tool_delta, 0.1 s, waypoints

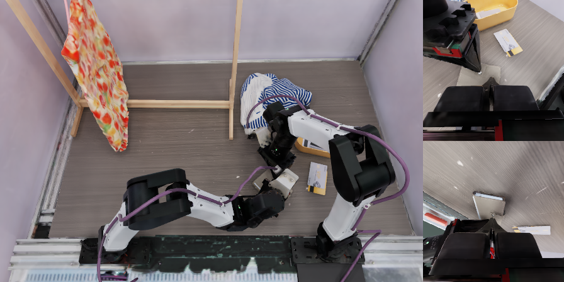R 177 911 388, -20 96 -17, 74 26 62, 0. L 186 921 340, 63 44 64, 72 -3 -69, 0. Camera 960, -2 87 50, 100 3 0

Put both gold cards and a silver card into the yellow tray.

R500501500500499500500 L491495498501495502500
